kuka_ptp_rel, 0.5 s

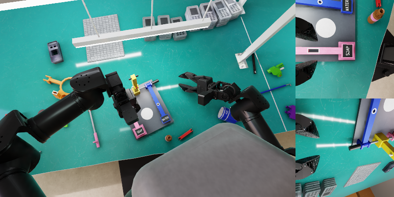R joints 7 -29 3 -96 37 -22 42, 452 -183 49, 58 58 -57, 72 -3 69, 40. L joints -62 42 -83 -99 -15 -19 -83, 327 97 75, -26 -8 -96, -24 97 -1, 43. Camera 168 51 861, 27 -6 -96, -21 -98 0

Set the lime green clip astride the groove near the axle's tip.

R: PTP_REL {A1 4.05, A2 -6.58, A3 -9.66, A4 -4.28, A5 -26.65, A6 13.96, A7 23.51}
R: GRIP(39.9)
L: GRIP(44.3)
